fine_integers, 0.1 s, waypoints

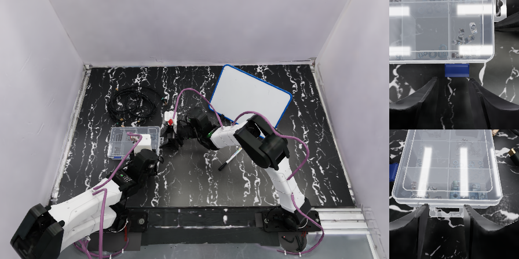R 308 165 43, -2 97 -25, 100 2 -1, 42. L 214 220 37, 78 3 -62, 1 -100 -3, 38. Camera -182 29 957, 51 0 -86, 0 -100 -1
30773,16502,4326,-13822,-13949,-10601,4170,21384,21965,3693,-28037,6,-13478,3842

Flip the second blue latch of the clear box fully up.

30771,16489,4316,-13901,-13928,-10618,3023,22768,21599,3956,-28108,89,-13887,3835
